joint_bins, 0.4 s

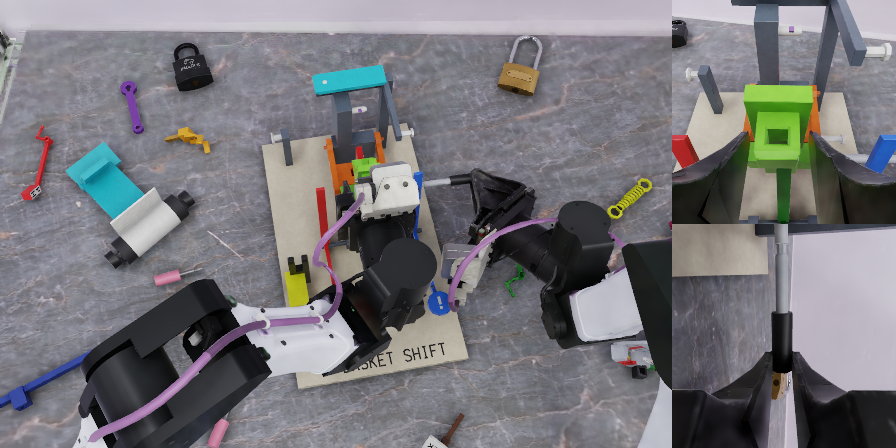R joints 7 117 34 67 -36 -91, 437 -174 73, 69 69 -22, 26 4 96, 14. L joints -56 126 69 52 -66 -5, 407 -23 126, 98 18 -4, 18 -98 0, 42. Camera 5 6 868, 42 1 -91, 0 -100 -1

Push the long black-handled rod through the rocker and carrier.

135 128 129 129 135 130 0 128 128 128 128 128 128 124
